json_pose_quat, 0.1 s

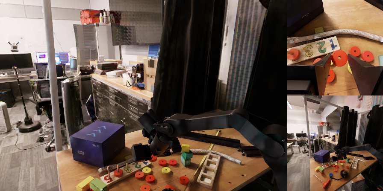R 499 6 75, 57 -25 -78, -41 -91 0, 33. Camera 51 462 506, 71 -65 -27, -68 -73 -2
{"arm": {"position": [0.499, 0.006, 0.075], "rotation": [0.068, 0.923, -0.201, 0.322], "gripper": 0.033}}

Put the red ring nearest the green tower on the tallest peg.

{"arm": {"position": [0.534, 0.060, 0.086], "rotation": [0.048, 0.933, -0.138, 0.328], "gripper": 0.027}}
